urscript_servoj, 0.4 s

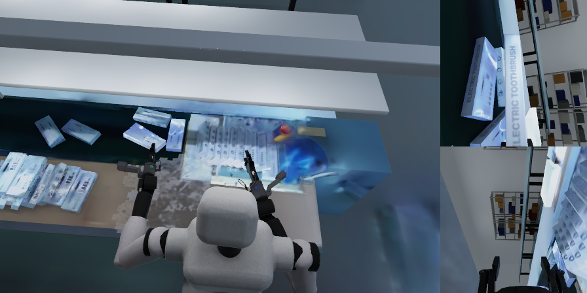R joints -13 17 -23 -121 97 -11 -13, 467 -61 255, 94 35 0, 0 1 -100, 60. L joints 4 34 0 -93 -115 -8 17, 548 423 132, 94 14 -31, 32 -11 94, 29. Camera -182 27 1341, 54 3 -84, 8 -100 2
servoj([-0.2259, 0.3040, -0.4017, -2.1122, 1.7004, -0.1842, -0.2266]) # right
rq_move(38) # right
servoj([0.0680, 0.5946, -0.0062, -1.6289, -2.0060, -0.1347, 0.3026]) # left
rq_move(149) # left

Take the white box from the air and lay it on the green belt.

rq_move(36) # right
servoj([-0.0279, 0.6216, -0.0565, -1.4566, -2.0045, -0.0405, 0.3259]) # left
rq_move(255) # left
